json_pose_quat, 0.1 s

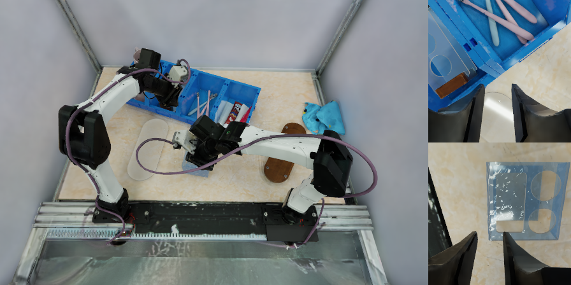R 155 19 123, 9 51 -85, 98 -19 -1, 30. L 410 133 161, 39 -54 -75, -84 -54 -5, 30. Camera -184 -14 874, 49 -1 -87, 1 -100 2
{"right": {"position": [0.155, 0.019, 0.123], "rotation": [0.175, -0.742, -0.614, -0.205], "gripper": 0.030}, "left": {"position": [0.410, 0.133, 0.161], "rotation": [0.151, 0.815, -0.457, 0.322], "gripper": 0.030}}

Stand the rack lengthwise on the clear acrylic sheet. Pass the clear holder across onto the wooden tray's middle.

{"right": {"position": [0.156, 0.031, 0.137], "rotation": [0.186, -0.727, -0.621, -0.225]}, "left": {"position": [0.488, 0.164, 0.169], "rotation": [0.056, 0.880, -0.340, 0.326], "gripper": 0.031}}
